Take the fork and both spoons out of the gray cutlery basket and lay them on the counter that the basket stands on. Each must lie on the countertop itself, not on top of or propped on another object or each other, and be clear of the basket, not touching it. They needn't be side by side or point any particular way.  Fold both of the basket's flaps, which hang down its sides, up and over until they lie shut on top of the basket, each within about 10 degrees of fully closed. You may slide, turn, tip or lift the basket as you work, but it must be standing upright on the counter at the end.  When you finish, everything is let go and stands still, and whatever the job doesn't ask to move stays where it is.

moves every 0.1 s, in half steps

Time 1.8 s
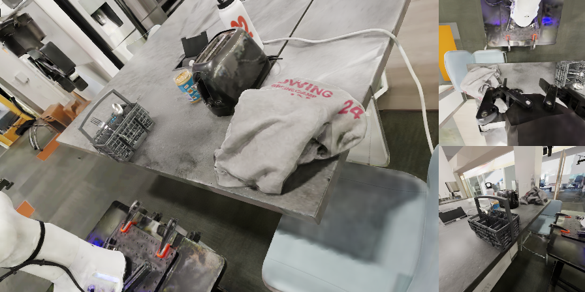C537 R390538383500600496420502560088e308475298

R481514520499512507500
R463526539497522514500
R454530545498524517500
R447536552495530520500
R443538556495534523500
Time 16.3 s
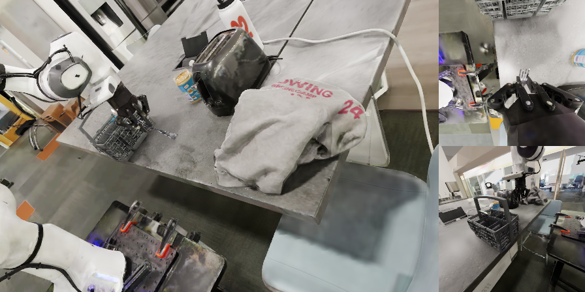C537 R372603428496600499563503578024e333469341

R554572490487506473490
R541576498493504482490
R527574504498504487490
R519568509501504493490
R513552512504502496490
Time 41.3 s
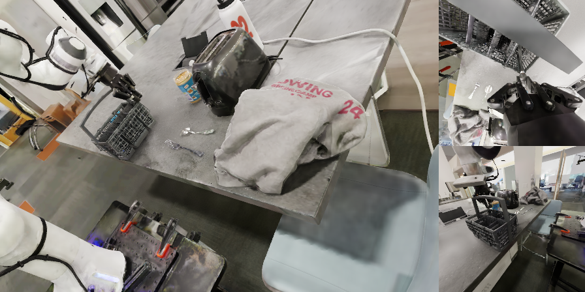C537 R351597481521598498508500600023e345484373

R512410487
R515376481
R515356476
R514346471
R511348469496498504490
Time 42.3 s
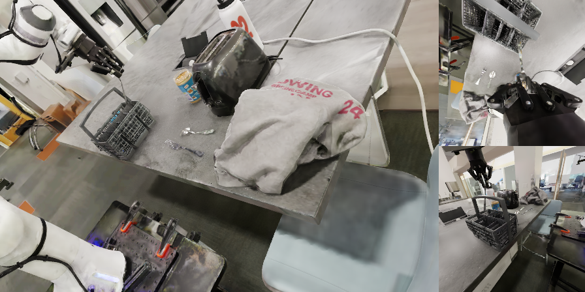C537 R356568480524597501510497599023e340476362

R490494485493496507490
R491492489494496506490
R494490494496498504490
R497490497
R497494500
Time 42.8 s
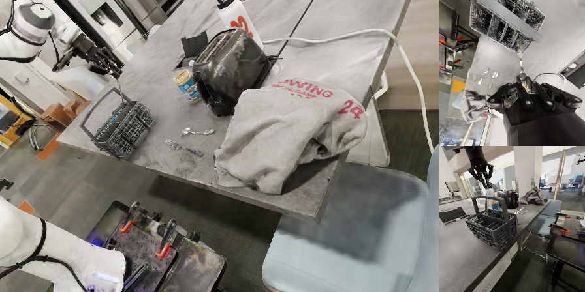C537 R355567478521598498508500600023e340476362

hold
hold
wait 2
R512508473504504507490
R524514446506508514490
R536518421509512517490
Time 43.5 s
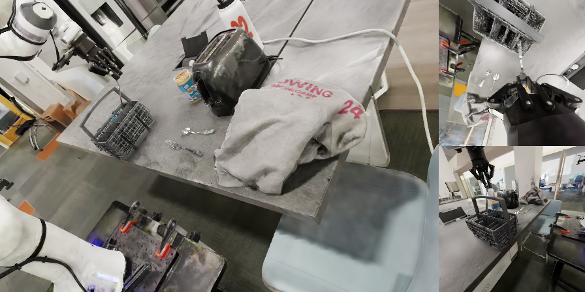C537 R356568475515599497510501599023e340475360

R535512428509510511490
R535512420510510510490
R532514414512510511490
R536518404513512515490
R534514419512510511490
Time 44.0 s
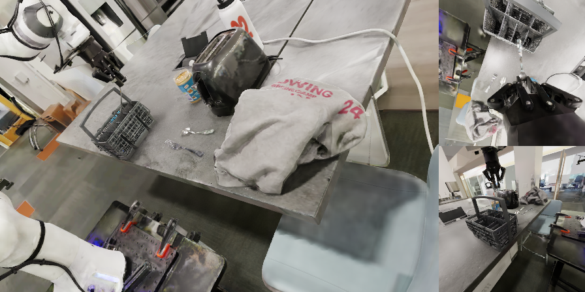C537 R362571462503600500517500598023e337471350

R536512416513512510490
R535514414512514511490
R538516406513514512490
R534512421511512508490
R535512420513512510490
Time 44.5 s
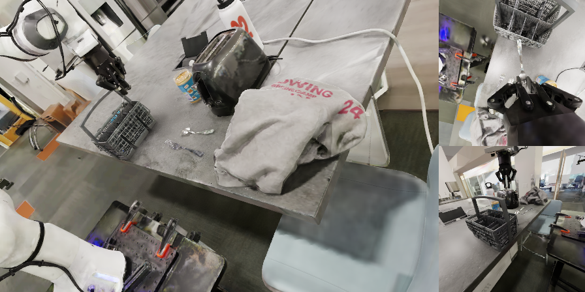C537 R368574449492600504525498597023e332469340

R534514419513512512490
R538516409513514515490
R534514424510512510490
R534520424510514510490
R529526423512514511490
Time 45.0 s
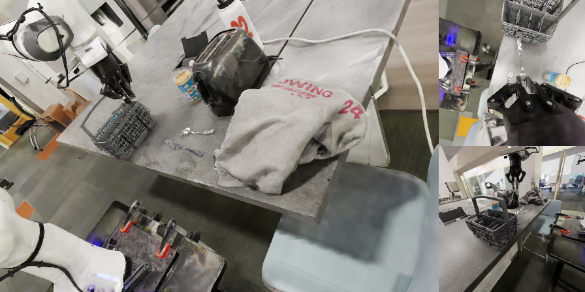C537 R373577436481598510532497595023e329468334

R531532416513516515490
R528528430512514511490
R528538433510516513490
R523548436510516515490
R524560432510518518490
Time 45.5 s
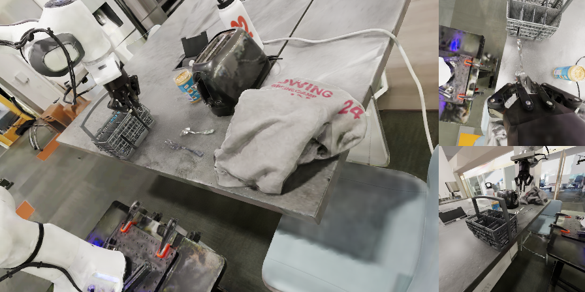C537 R377583424469594517541497591023e329467331

R521550443510514513490
R521560449509516514490
R517570453509516517490
R519582451509518520490
R520572459506514514490
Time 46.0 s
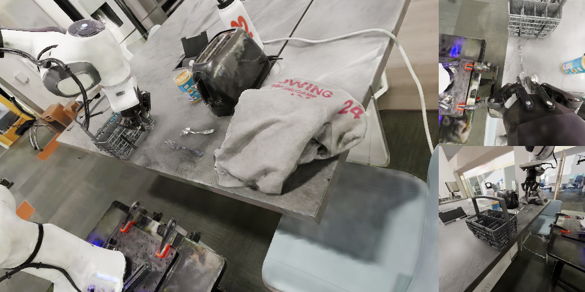C537 R379594414459588526549497587023e333467331

R520578459505514513490
R519582460505514515490
R517592456506516517490
R518574464503512511490
R516580471500508506490
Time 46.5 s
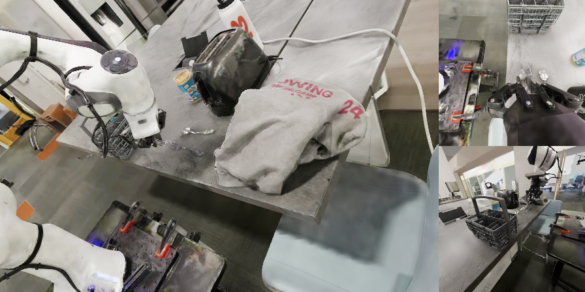C537 R381606408452581533556499583023e343469337

R512578481497506503490
R510576487
R511566488
R511560491
R513552495
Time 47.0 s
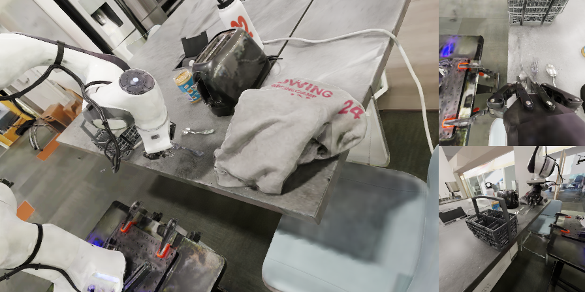C537 R381617406451580534557500582023e350472343

R514546497
R513540498
R511534497
R510530498
R510530498
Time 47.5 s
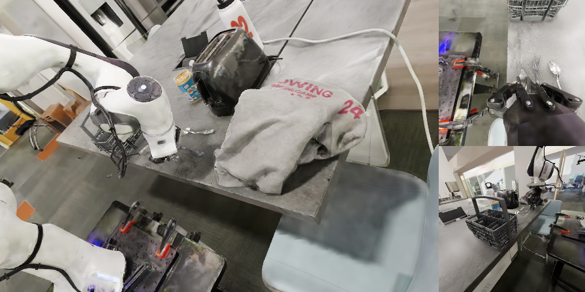C537 R382621406451580535557500582023e354473346

R508532497
R508534497
R507530498
R507524498
R507518498
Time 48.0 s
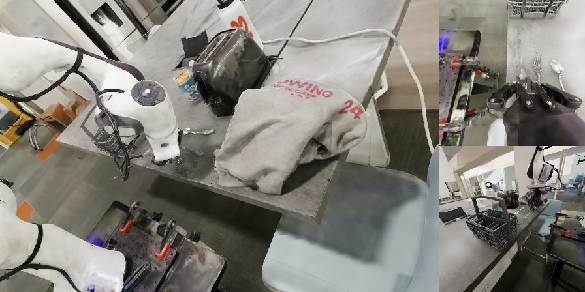C537 R382624406451580535557500582023e356475347

R507514498
R508512497497502497521
R506510497497502497521
R503508497499502499521
R503506497499500499514
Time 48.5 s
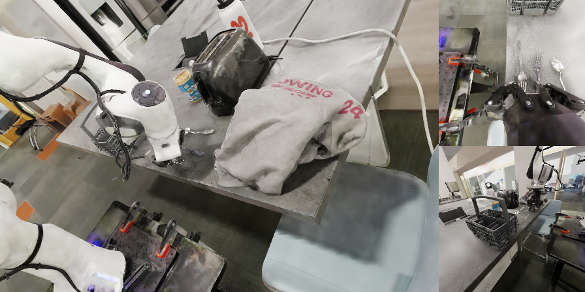C537 R382625406452581534558500582041e356475348

R501502499500500500505
hold
hold
hold
hold
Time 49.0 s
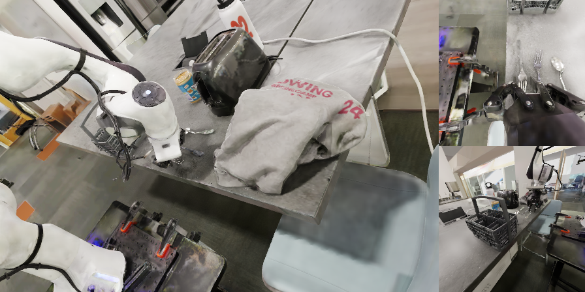C537 R383626406452581534558500582044e356475348

hold
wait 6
R499460499
R499420499
R487390510496510507500
R474370519492518514500
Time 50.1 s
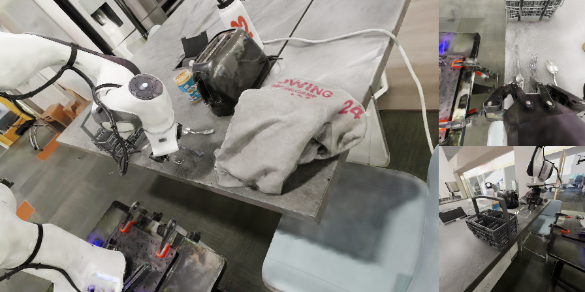C537 R383618408451579536559500581044e353473345

R455392529486528523500
R444422532481534529500
R437456534480538533500
R433478538480540536500
R433488541478542537500
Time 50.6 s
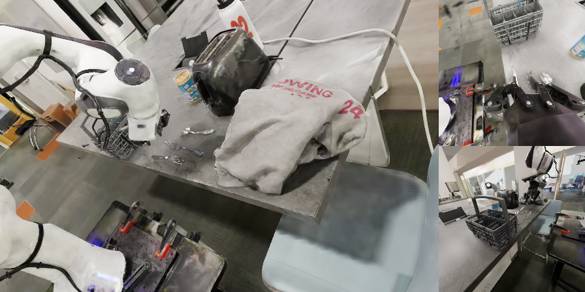C537 R374605417445572541573518566044e346470341

R436492544478542537500
R436494547478542537540
R437496548480542539540
R436498547478542540540
R437498545478542540532
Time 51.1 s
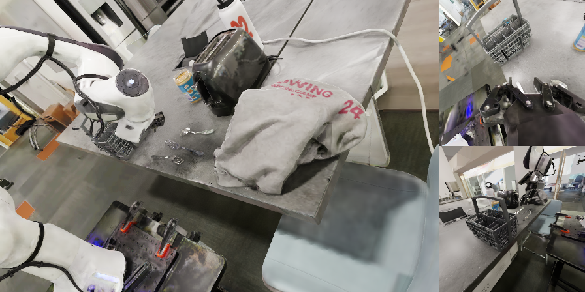C537 R364603428441563550580541543069e346471343

R437498545478542540523
R439496547478542540513
R439496544478542540500
R439496544477542539500
R439498544477540539500
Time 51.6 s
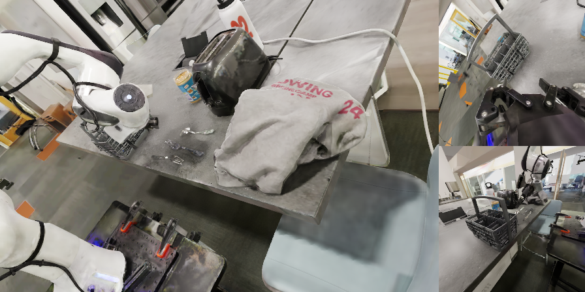C537 R354601439440553560575564518088e345471346

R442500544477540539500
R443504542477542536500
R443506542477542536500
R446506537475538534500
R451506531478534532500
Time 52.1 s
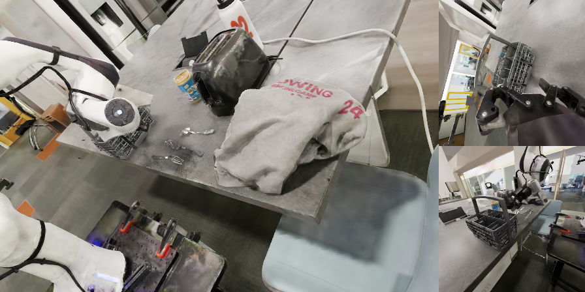C537 R344600449445545570559580495088e343472349

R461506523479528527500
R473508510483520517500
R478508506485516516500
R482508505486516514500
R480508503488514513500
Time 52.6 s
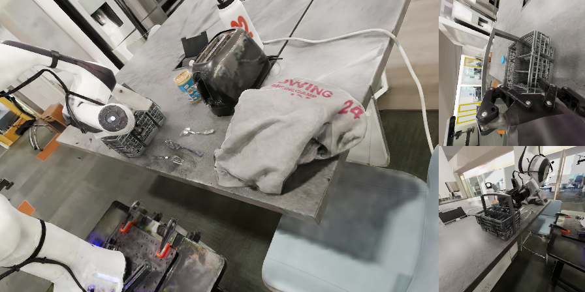C537 R340599454448543574549586484088e342472350

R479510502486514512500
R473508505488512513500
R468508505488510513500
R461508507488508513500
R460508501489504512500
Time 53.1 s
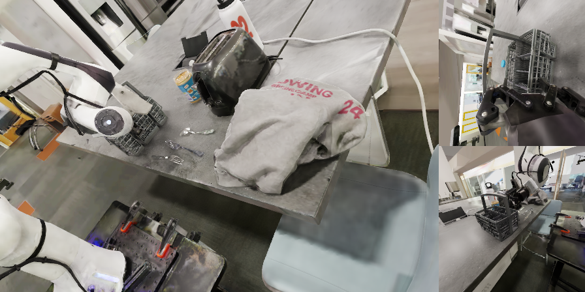C537 R338599456452542577542588478088e341472350

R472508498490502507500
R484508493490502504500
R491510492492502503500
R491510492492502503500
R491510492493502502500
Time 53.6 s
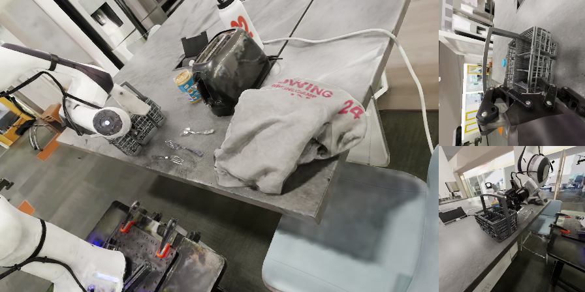C537 R336599456451542576540588477088e340472351

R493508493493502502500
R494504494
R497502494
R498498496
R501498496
